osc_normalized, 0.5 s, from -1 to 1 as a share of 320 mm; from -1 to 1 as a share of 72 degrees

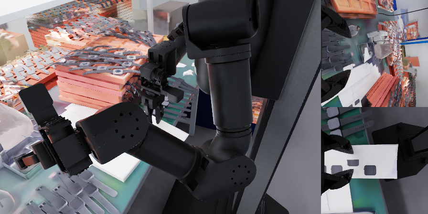R 250 24 24, 0 1 -100, 27 96 1, 47. L 378 434 237, 74 -34 -58, -42 -91 0, 92. Camera -62 728 683, 30 -75 -59, -93 -37 0

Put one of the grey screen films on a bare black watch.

[-0.001, 0.001, -0.026, -0.007, -0.003, 0.006, 0.00, 0.000, 0.000, 0.000, 0.000, 0.000, 0.000, -1.00]
